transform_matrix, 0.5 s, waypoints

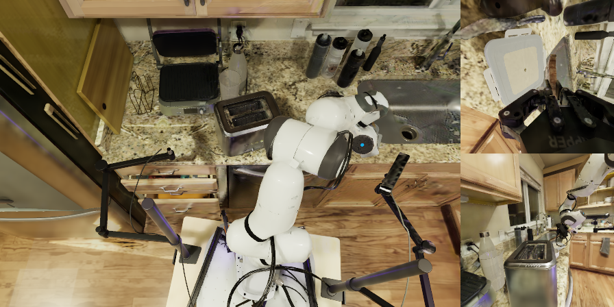R 573 -388 893, 68 -32 -65, 59 -28 76, 14. Camera -185 91 1970, 45 6 -89, 14 -99 0
matrix: 0.431 0.590 0.683 0.573 0.902 -0.284 -0.325 -0.388 0.003 0.756 -0.655 0.893; gripper: 0.014

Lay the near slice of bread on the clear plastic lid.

matrix: 0.430 0.593 0.681 0.574 0.903 -0.280 -0.327 -0.385 -0.003 0.755 -0.655 0.848; gripper: 0.034
